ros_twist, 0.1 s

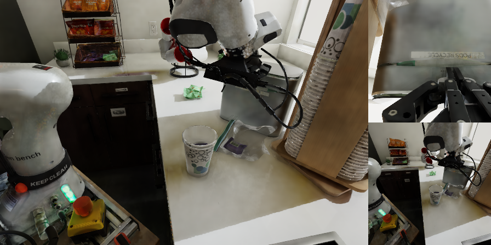R 524 -338 199, 71 -4 -71, 6 100 1, 7. Camera -80 -517 419, 68 49 -55, 59 -81 0

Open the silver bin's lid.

twist: {linear: {x: 0.011, y: 0.002, z: 0.019}, angular: {x: 0.00, y: 0.00, z: 0.00}}
gripper: {position: 0.000}
